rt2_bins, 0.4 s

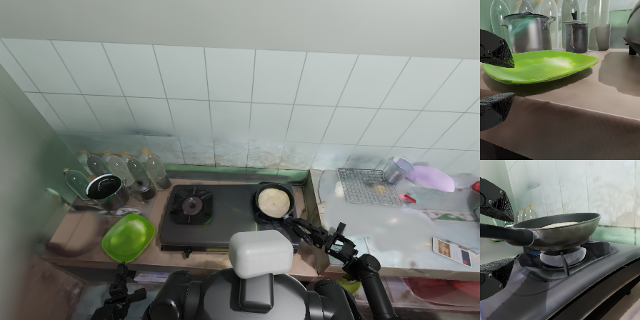R 403 -212 259, 55 78 -30, -28 -17 -94, 53. L 198 646 39, 88 29 -37, -35 -12 -93, 35. Camera -89 49 1310, 64 3 -76, 7 -100 3

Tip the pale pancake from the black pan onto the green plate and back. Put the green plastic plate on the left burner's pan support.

0 128 139 125 128 128 128 111 141 133 122 128 128 127 180
